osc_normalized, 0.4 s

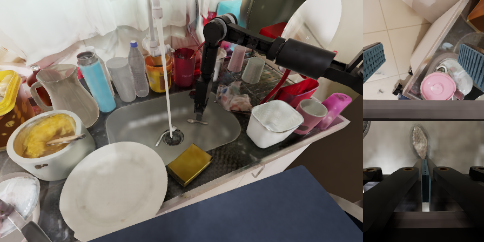R 556 -273 36, 0 1 -100, 76 -64 -1, 0. L 351 500 303, 30 1 -95, 62 -76 19, 84. Base. Head -19 47. Camera 102 -22 573, 63 -24 -74, -32 -95 3

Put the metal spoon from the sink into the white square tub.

[0.007, 0.007, -0.088, 0.000, 0.000, 0.000, 1.00, 0.000, 0.000, 0.000, 0.000, 0.000, 0.000, -1.00, 0.000, 0.000, 0.000, 0.000, 0.000]
